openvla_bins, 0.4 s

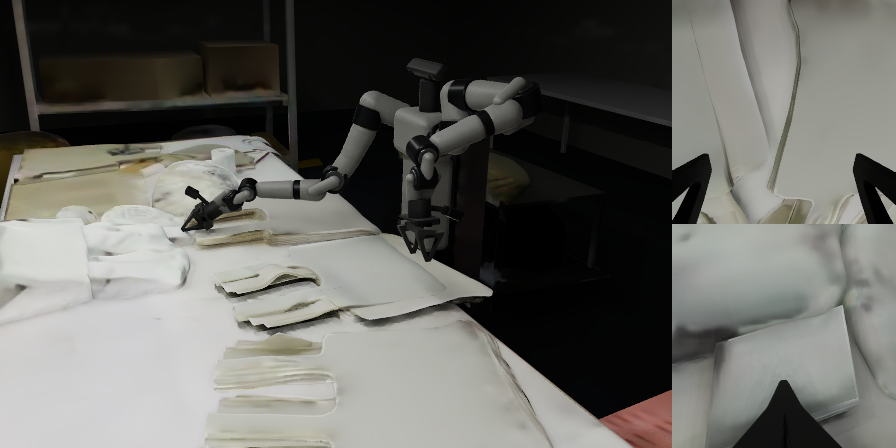R -496 14 2227, -84 54 3, -19 -34 92, 0. L 205 70 1655, 4 98 18, 28 17 -94, 89. Camera 820, 0 -94 -34

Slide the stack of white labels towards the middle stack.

132 127 131 128 128 128 0 128 128 128 128 128 128 255
